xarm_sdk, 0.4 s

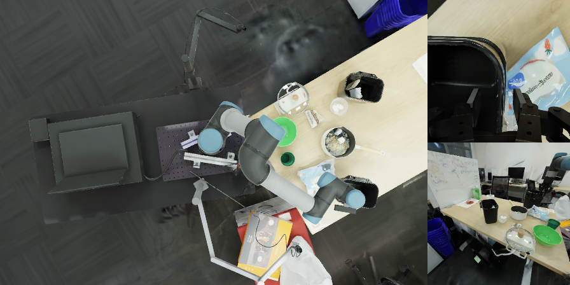R 633 -247 213, 10 -2 -99, -98 15 -11, 34. Camera 47 4 1987, -2 -1 -100, 100 0 -2
arm.set_servo_cartesian([633.0, -247.0, 212.7, -173.9, -0.2, -98.8])
arm.set_gripper_position(336)

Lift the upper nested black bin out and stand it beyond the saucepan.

arm.set_servo_cartesian([633.7, -246.3, 202.8, -174.2, -0.1, -98.5])
arm.set_gripper_position(3)
